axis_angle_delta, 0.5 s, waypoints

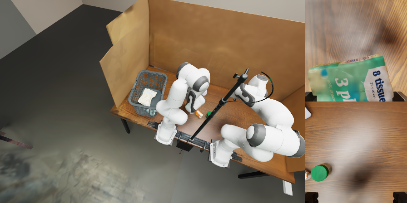R 331 -249 343, 0 -3 -100, 2 -100 3, 78. L 290 93 98, 7 -25 -97, 97 26 1, 67. Camera -515 193 1300, 50 20 -84, 37 -93 0

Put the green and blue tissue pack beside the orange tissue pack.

left position: 0.3 -0.7 -5.0; rotation: 0.81 0.48 -0.34 0.9; gripper: 6.2
